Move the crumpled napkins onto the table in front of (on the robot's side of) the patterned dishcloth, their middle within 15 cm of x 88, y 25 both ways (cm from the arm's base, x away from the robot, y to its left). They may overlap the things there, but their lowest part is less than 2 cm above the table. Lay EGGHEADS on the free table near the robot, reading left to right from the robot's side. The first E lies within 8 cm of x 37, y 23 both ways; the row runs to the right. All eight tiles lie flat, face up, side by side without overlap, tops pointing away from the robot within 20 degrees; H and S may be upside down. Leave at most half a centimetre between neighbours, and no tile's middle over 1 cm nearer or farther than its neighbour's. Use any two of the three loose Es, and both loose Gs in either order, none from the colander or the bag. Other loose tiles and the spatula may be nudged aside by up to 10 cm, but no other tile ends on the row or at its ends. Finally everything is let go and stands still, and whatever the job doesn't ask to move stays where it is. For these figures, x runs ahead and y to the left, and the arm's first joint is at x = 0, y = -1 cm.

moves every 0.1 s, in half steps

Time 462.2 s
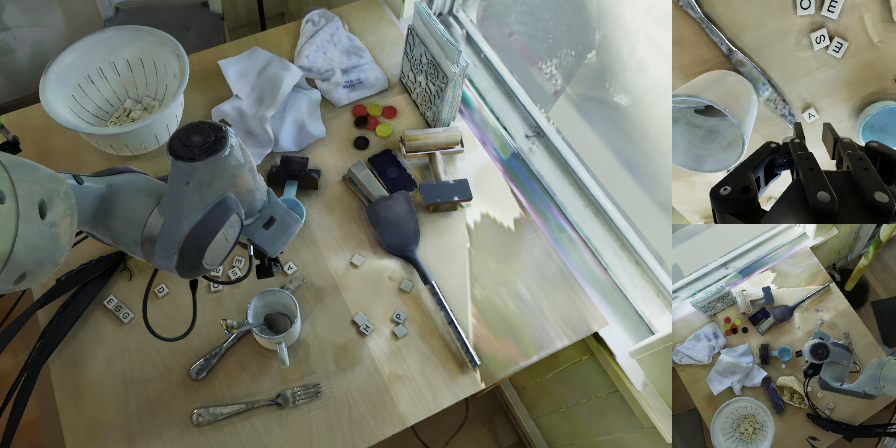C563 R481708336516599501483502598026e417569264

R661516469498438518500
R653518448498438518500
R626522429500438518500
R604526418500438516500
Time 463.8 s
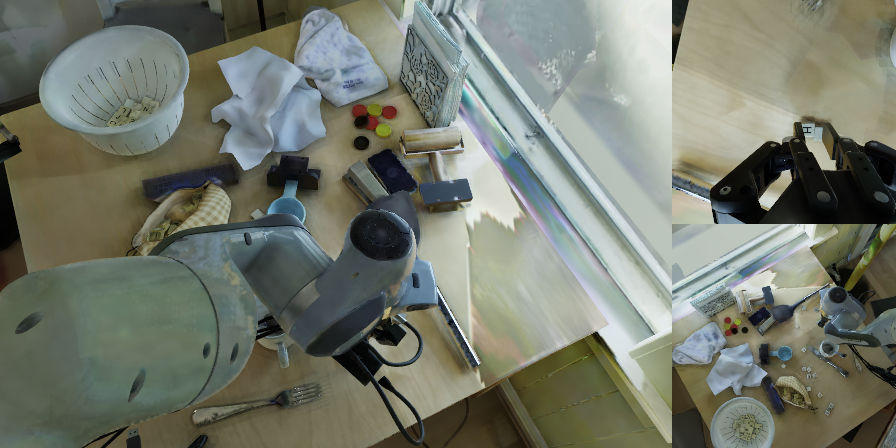C563 R514716309500600499423501564026e442577252

R502504504
R502504504
R501504504
R501502504
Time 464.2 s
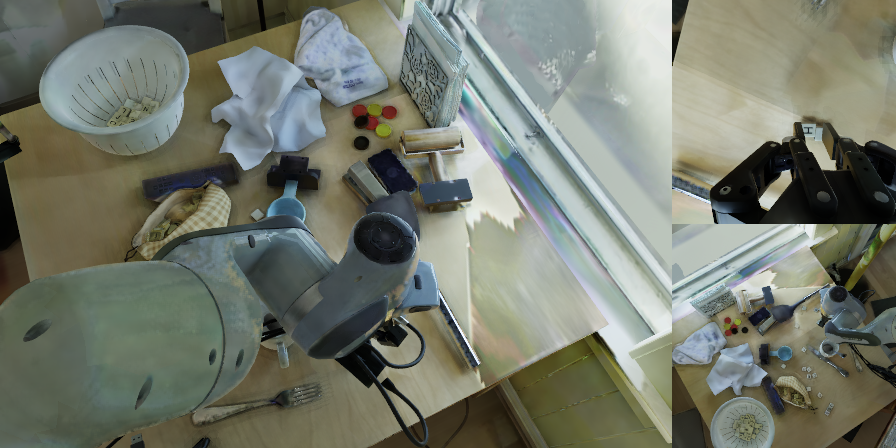C563 R514716309500600499423500563026e443577252

R501502504
R501500504
hold
hold
hold
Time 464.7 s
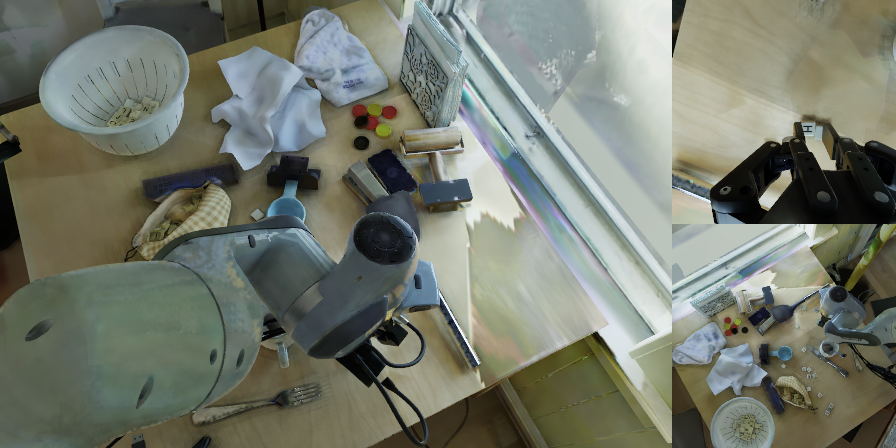C563 R514716310500600500423500564026e443577252

hold
hold
R489504489
R481506478
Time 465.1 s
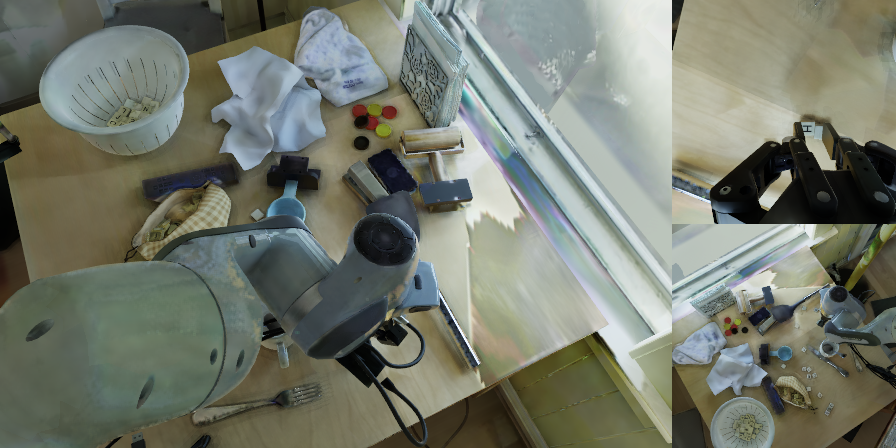C563 R514717310500600500423500564026e443577252

R481506478
R483512480
R490514485
R493516489
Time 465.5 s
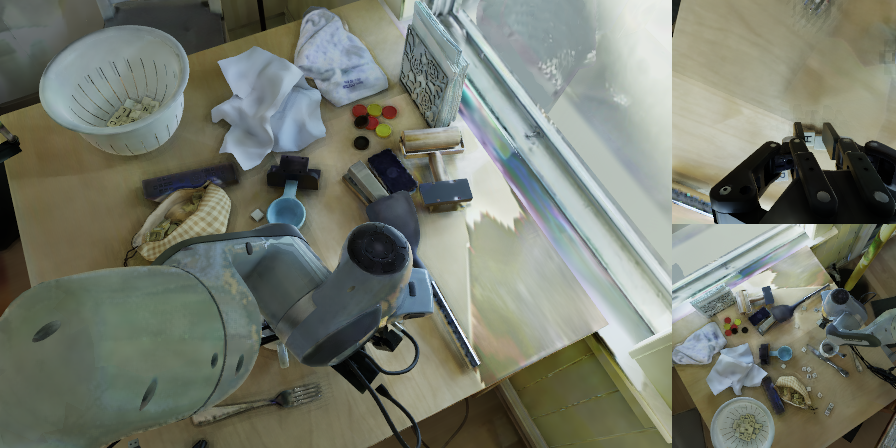C563 R512719308500600501423500564026e443578252

R495518491
R497520492
R497520492
R497516494
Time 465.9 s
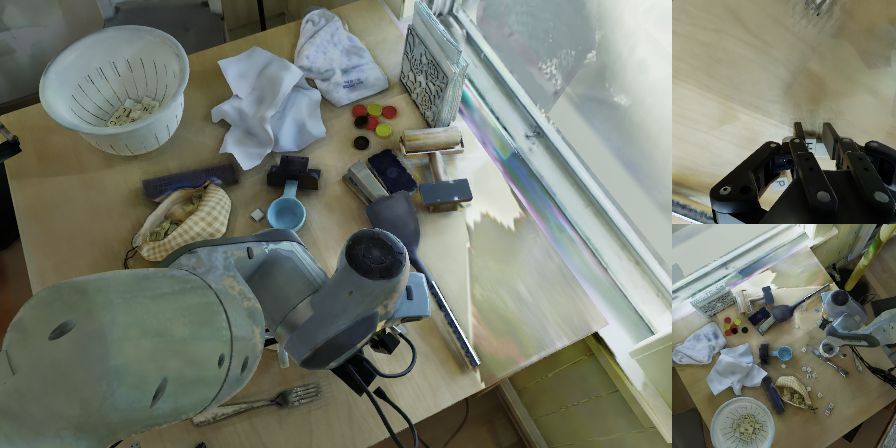C563 R512722308500600501423499564026e444579252

R499512494
R499508494
R501506496
R501504496
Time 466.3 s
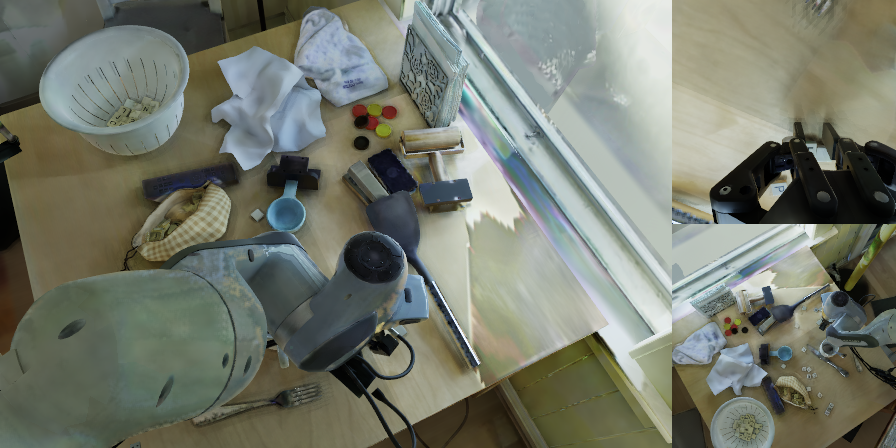C563 R511724308500600501423499564026e444580253

R501504496
R501502496
R501500496
R503500496
R503500496
R503500496
R501500496
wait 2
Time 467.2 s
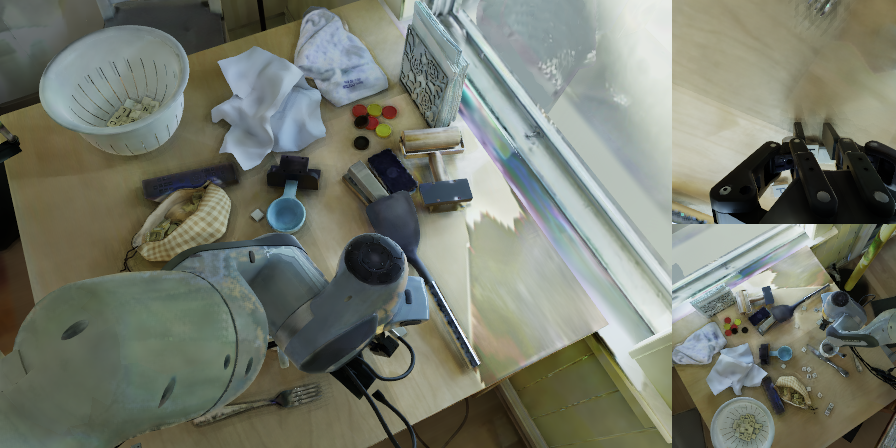C563 R512724307500600501423500564026e445580253

hold
R507500509
R512500517
R517500522
R517500524
R513502523
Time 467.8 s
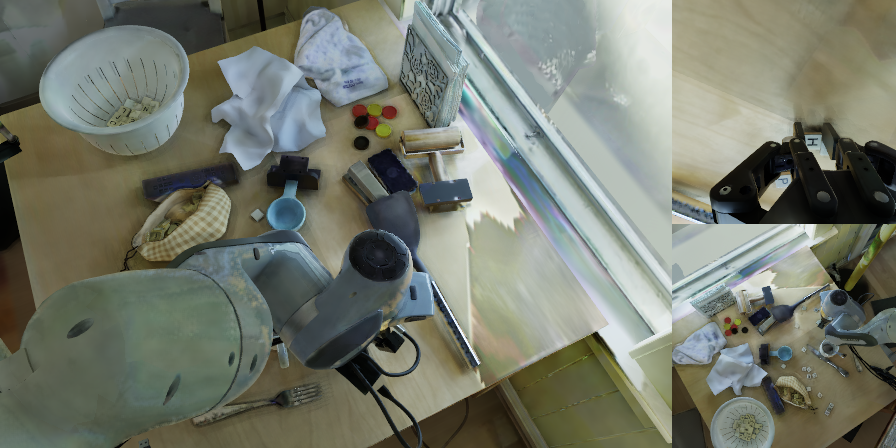C563 R514724309501600502423500564026e445581253

R511502521
R509502519
R509502519
R504500516
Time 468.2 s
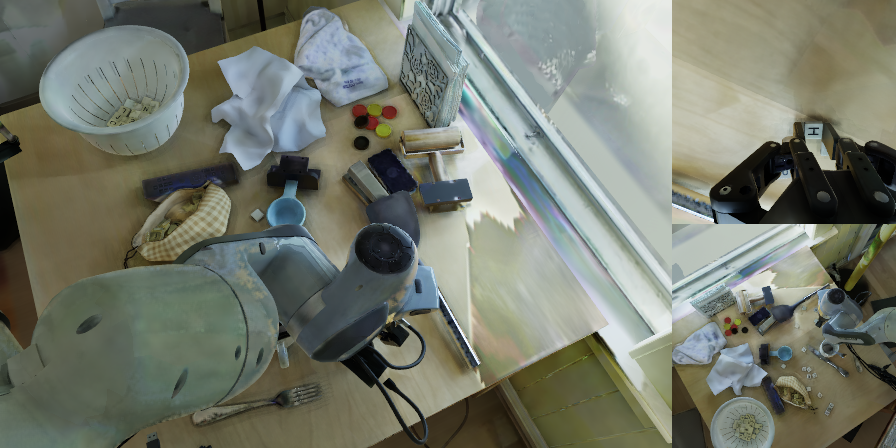C563 R516724312502600502423500563026e446583254

R501500510
R497500506
R496500502
R494500503
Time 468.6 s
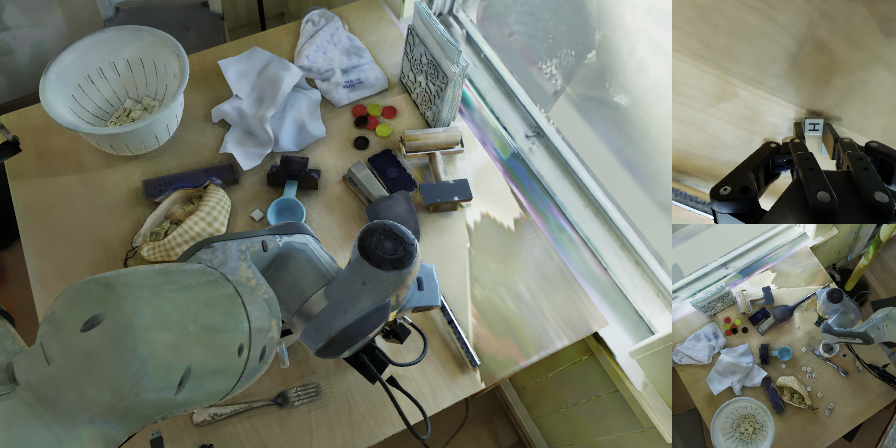C563 R517724313501600502423500563026e446584255

R494500503
R496500502
hold
hold
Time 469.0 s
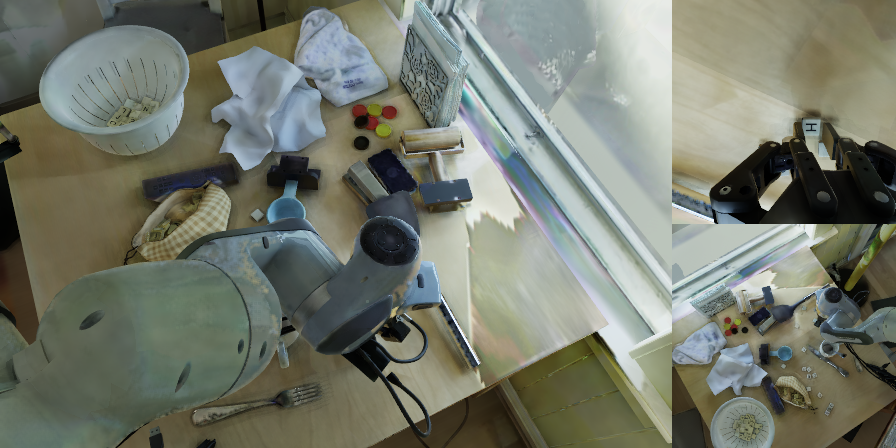C563 R516724313500600500422500563026e446584255

hold
hold
R500502500
R500504500
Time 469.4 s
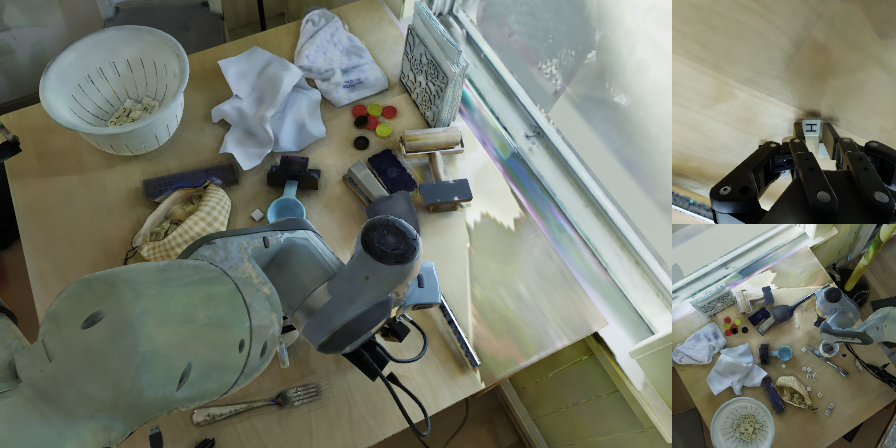C563 R516724313500600500423500564026e446584255

hold
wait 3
R500500500
R500498500
R500498500500500500479
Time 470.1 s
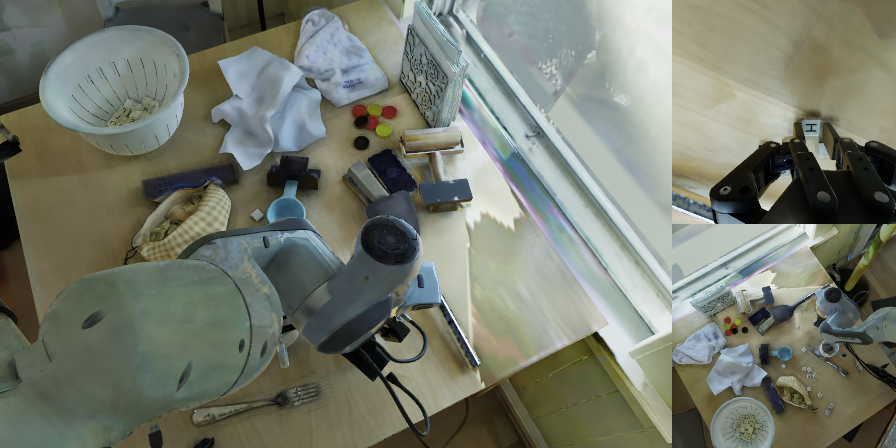C563 R516724313500600500423500564025e446584255

R500498500500500500479
R500498498500500500483
R498498498500500500489
R498498498500500500489
R498498498500500500489
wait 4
R500490498
R500480500
R500462500
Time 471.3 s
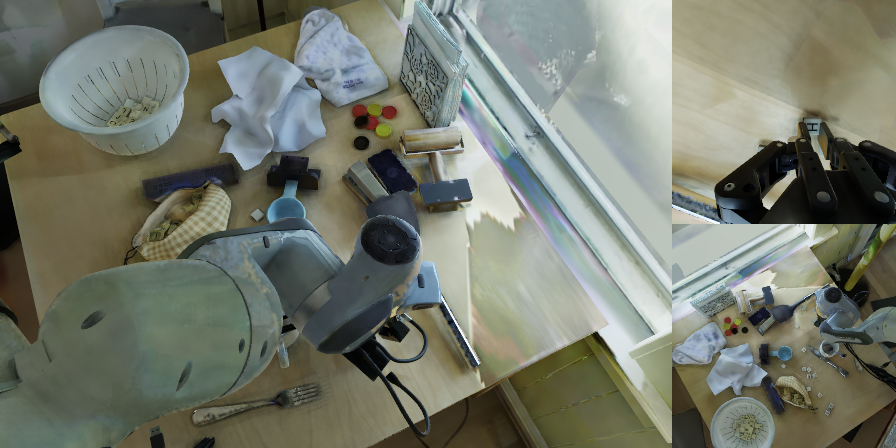C563 R516724313500600500423500564017e446584255

R498444500
R484436528500512500490
R469436558500524500490
R435442591500538500490
